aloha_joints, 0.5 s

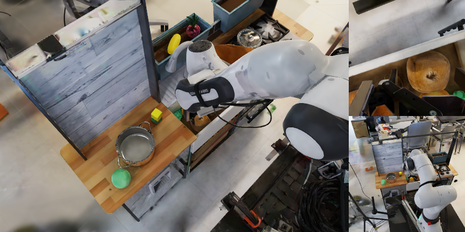R joints 2 74 -8 -74 14 134 6, 624 -41 -23, -22 5 -97, 31 95 -2, 89. Camera 345 360 944, 34 -30 -89, -67 -74 0
[0.036, 1.298, -0.146, -1.283, 0.246, 2.339, 0.103, 1.00]

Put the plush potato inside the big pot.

[0.031, 1.372, -0.136, -1.209, 0.255, 2.368, 0.112, 1.00]
